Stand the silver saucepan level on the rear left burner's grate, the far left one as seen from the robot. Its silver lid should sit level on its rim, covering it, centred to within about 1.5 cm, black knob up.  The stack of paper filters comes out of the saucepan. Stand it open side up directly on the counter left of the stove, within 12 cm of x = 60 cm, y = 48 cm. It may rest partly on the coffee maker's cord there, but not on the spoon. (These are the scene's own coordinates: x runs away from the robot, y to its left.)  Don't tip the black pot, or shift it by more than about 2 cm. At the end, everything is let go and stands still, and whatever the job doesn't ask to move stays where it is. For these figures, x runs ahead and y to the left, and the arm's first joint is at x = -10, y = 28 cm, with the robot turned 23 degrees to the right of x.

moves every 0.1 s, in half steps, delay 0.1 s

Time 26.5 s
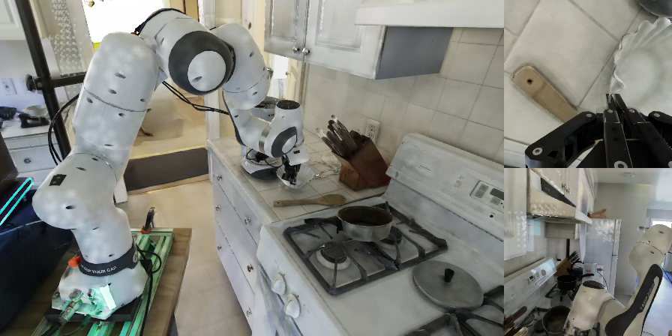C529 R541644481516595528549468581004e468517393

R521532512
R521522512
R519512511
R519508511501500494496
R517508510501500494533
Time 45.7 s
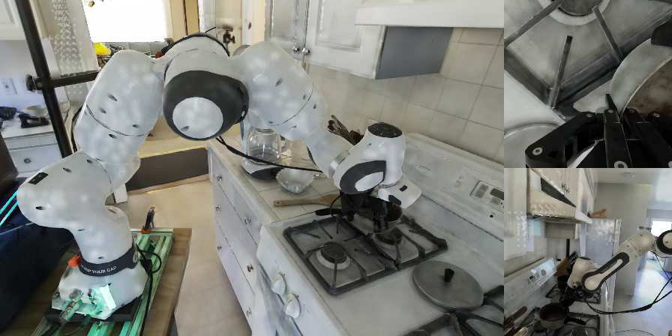C529 R594641412524596516514480597004e479528369

R503502502
R503502502
R503502502
R503502502
R503502502
R503502502
R503502502
R503502502
R503502502
R503502502
R503502502
R520502505
R535502506
R559502510500502500497
R576504511
R589506509498504499497
R596510509
R592518509
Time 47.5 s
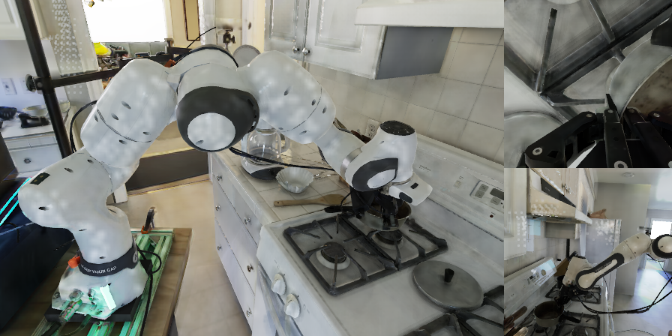C529 R602640414524596517515479597004e482532370

R586526508498504499497
R564536502
R546542496
R529542494
R519536490
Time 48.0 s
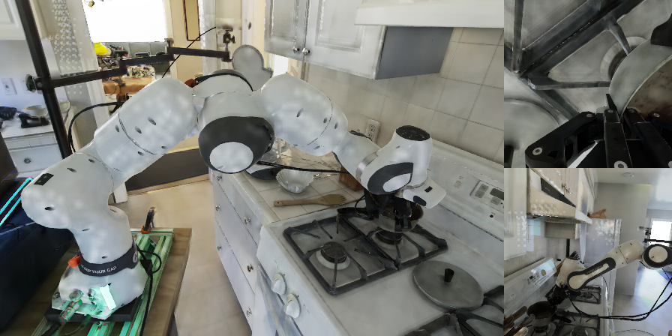C529 R613645416524595517517478596004e489544374

R517522491
R515510490
R515504490495500497497
R513502489495500497497
R510502490494500499524
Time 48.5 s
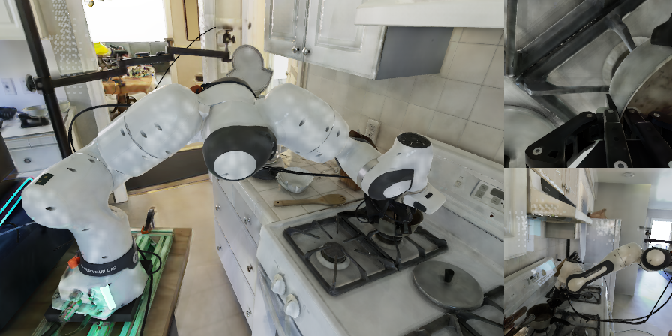C529 R614648416524595518517478596004e491547374

R509502489494500499524
R508504491494500499522
R502508492496500500512
R499512495
R496510495
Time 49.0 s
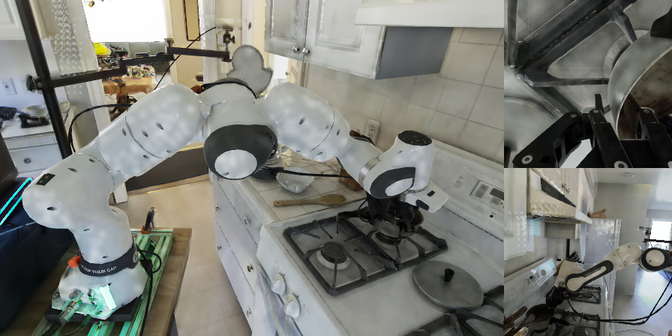C529 R616647416525595516517480596029e491547375

R498506496
hold
hold
R493470496
R484442491
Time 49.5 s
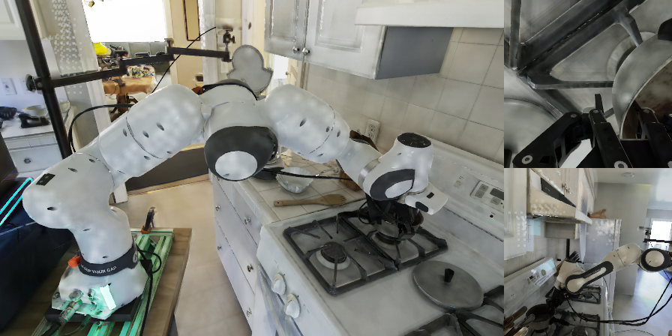C529 R616649415525596515516481597029e491547375

R475408483
R463382476
R467396442495492497505
R475424412490482490505
R488464380484472484509
